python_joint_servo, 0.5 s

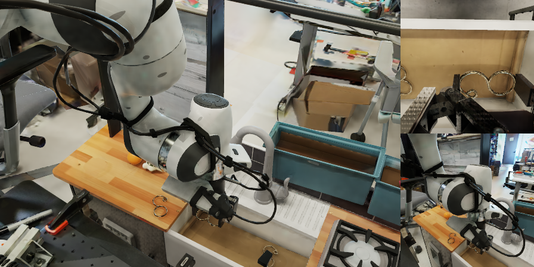R joints 1 54 -3 -112 2 164 -9, 551 -24 125, -4 -2 -100, -12 99 -2, 70. Camera 80 -349 882, 61 45 -65, 60 -80 0
arm.servo_j([0.014, 0.941, -0.047, -1.956, 0.038, 2.870, -0.163])
arm.gripper.move(0.070)

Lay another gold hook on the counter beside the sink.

arm.servo_j([0.156, 0.801, -0.031, -2.127, 0.034, 2.933, -0.117])
arm.gripper.move(0.029)
